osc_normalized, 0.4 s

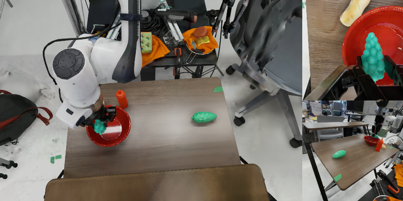R 638 -159 86, 3 -1 -100, -18 98 -1, 40. Camera 915 12 816, -45 1 -89, 1 100 1

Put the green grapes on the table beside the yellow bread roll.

[-0.503, -0.374, -0.115, 0.001, 0.004, -0.441, 0.99]
